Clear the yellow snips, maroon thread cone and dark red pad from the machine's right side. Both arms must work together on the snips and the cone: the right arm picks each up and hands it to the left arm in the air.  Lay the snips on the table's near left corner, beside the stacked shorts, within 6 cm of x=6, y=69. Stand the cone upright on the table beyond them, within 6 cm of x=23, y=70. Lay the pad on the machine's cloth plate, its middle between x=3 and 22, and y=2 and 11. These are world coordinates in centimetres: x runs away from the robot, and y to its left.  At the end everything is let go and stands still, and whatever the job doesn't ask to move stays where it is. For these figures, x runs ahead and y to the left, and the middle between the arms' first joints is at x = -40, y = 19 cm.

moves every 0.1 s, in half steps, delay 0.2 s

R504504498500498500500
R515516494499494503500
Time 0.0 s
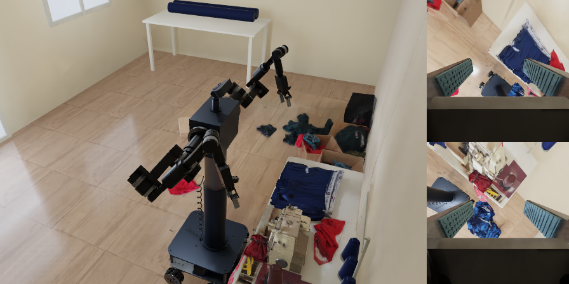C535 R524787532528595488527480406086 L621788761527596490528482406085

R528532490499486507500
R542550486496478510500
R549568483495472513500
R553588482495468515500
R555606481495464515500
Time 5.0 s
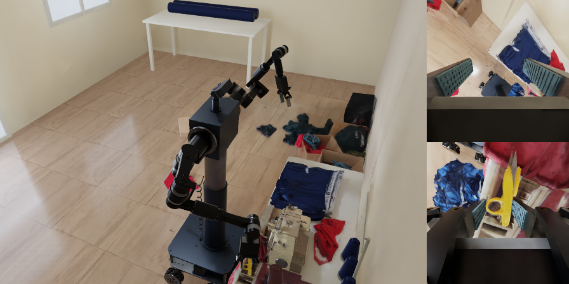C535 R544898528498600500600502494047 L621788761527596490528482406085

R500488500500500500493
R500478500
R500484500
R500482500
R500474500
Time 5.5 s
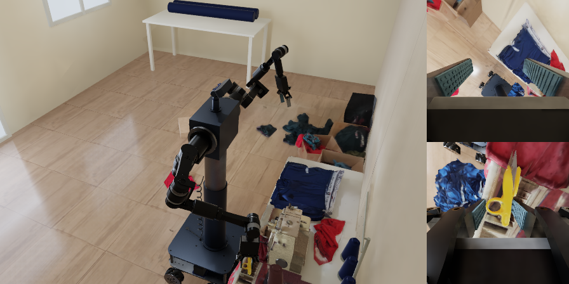C535 R544896528497600500600503494047 L621788761527596490528482406085

R501474497
R501476497
R500486500
R500496500
hold
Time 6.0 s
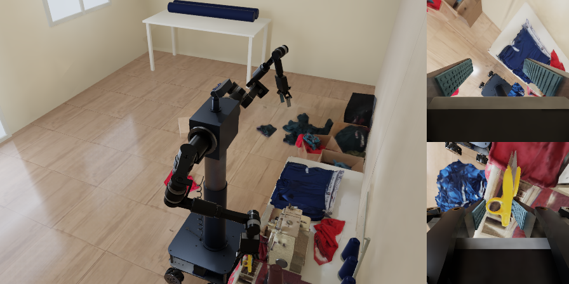C535 R543890528497600500600503494047 L621788761527596490528482406085

hold
R505476507502506499490
R515416524505520496490
R517350545506534493490
R503312559507540495490
R483312563507538495490
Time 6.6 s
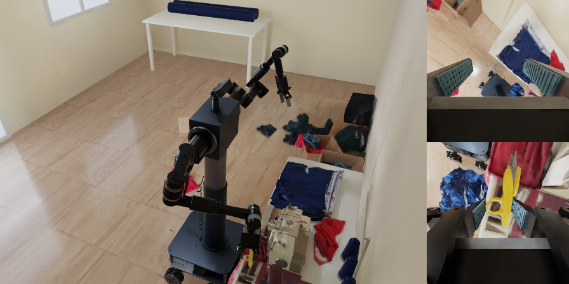C535 R545878532499600503599502483047 L621788761527596490528482406085

R471344556505530496490
R474404535501518497490
R488462514
R499492503
hold
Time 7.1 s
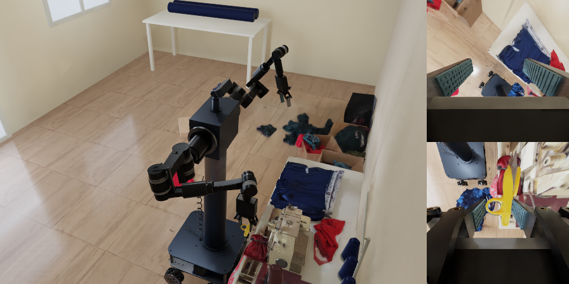C535 R540841545502600506590500457047 L621788761527596490528482406085

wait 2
R505498502
R523494512502498499490
R544486527505498496490
R564480543504498494490
R579474558506498493490
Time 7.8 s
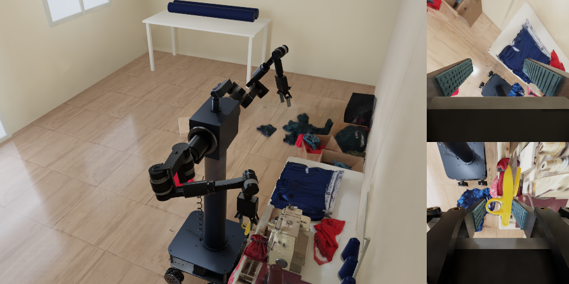C535 R543840547503600507591500458047 L621788761527596490528482406085

R590468575508498492490
R596464592508498492490
R596460609508496494490
R594458623510496493490
R586460637510496493490
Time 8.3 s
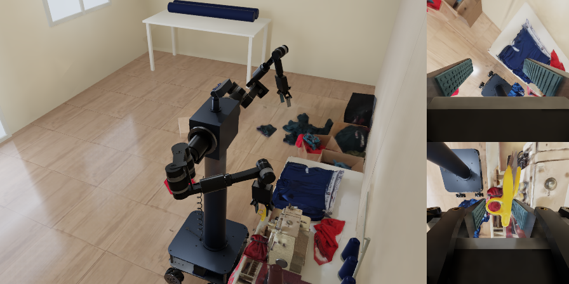C535 R565832566509599514591497458047 L621788761527596490528482406085

R574462644509496496490
R563464647510496498490
R548468645508496499490
R534472637508496499490
R525476624507496501490
